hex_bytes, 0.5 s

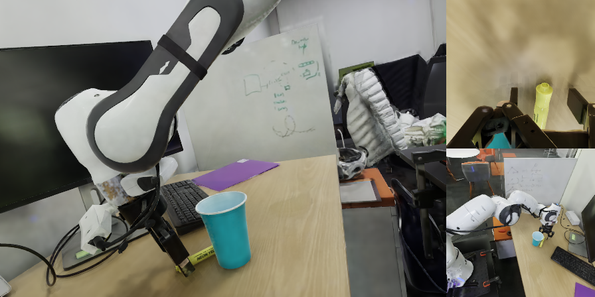R -145 279 472, 23 96 13, -49 0 87, 60. Camera 294, -4 17 99, 97 22 0

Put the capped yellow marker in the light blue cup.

80980F8037F28037FFC58
